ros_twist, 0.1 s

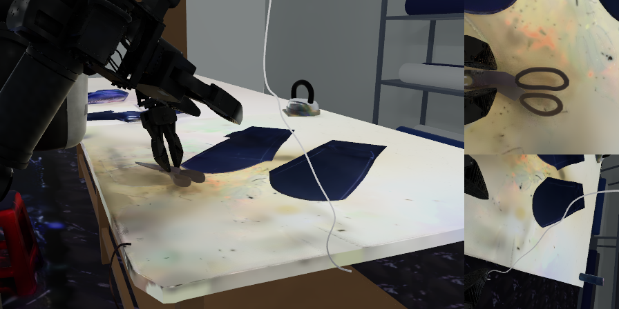R 269 -440 259, 76 32 -56, 39 -92 0, 92. L 306 45 45, 15 -31 -94, -89 -45 0, 24. Camera 10 -1135 397, 36 90 -26, 93 -37 0

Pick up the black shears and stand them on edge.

right_twist: {linear: {x: 0.000, y: 0.000, z: 0.000}, angular: {x: 0.00, y: 0.00, z: 0.00}}
right_gripper: {position: 0.092}
left_twist: {linear: {x: -0.015, y: 0.004, z: -0.056}, angular: {x: 0.03, y: 0.03, z: 0.00}}
left_gripper: {position: 0.000}
